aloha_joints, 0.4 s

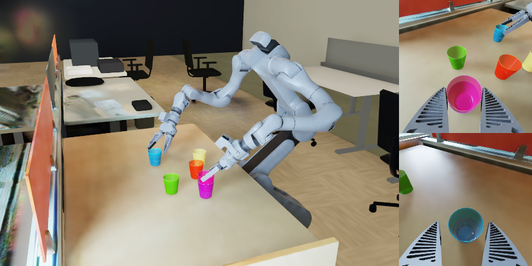R joints -47 -31 -10 -120 18 -68 22, 566 -135 86, 58 40 -71, 56 -83 -1, 103. L joints 88 54 -29 -123 -31 41 -43, 434 299 115, 51 -48 -71, -68 -73 0, 79. Camera 980 1686 864, -32 -88 -34, -94 34 0
[1.529, 0.947, -0.506, -2.142, -0.533, 0.711, -0.746, 0.66, -0.813, -0.546, -0.171, -2.097, 0.322, -1.179, 0.384, 0.86]

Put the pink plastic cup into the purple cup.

[1.517, 0.939, -0.461, -2.104, -0.513, 0.664, -0.733, 0.64, -0.791, -0.564, -0.197, -2.081, 0.381, -1.173, 0.315, 0.77]
